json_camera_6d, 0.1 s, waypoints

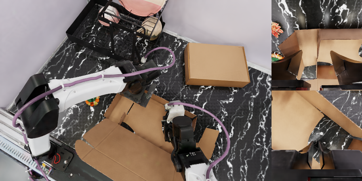R 137 147 723, -10 -36 93, 99 -16 4, 15. L -10 32 739, 9 15 98, 88 45 -15, 83. Camera 750, -1 -35 -94
{"right": {"position": [0.137, 0.147, 0.723], "rotation": [-0.132, -0.920, -0.370, 0.987, -0.158, 0.041], "gripper": 0.015}, "left": {"position": [-0.010, 0.032, 0.739], "rotation": [0.467, -0.879, 0.090, 0.879, 0.451, -0.153], "gripper": 0.083}}

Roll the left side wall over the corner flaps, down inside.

{"right": {"position": [0.136, 0.154, 0.725], "rotation": [-0.133, -0.930, -0.342, 0.986, -0.160, 0.055], "gripper": 0.016}, "left": {"position": [-0.035, 0.017, 0.680], "rotation": [0.469, -0.879, 0.088, 0.876, 0.450, -0.171], "gripper": 0.084}}
